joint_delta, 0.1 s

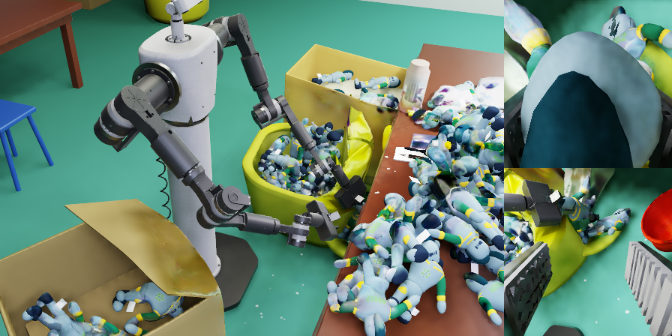R joints -41 80 9 -45 122 29 -39, 599 -19 490, 24 77 -59, 60 -59 -53, 46. L joints -110 -89 132 -37 22 32 -23, 668 367 280, 55 8 -83, -48 -78 -40, 45. Camera 824 -1538 1767, -28 78 -56, 94 34 0

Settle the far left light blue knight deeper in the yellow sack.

R500500500500500500500498 L500499500505498497500455
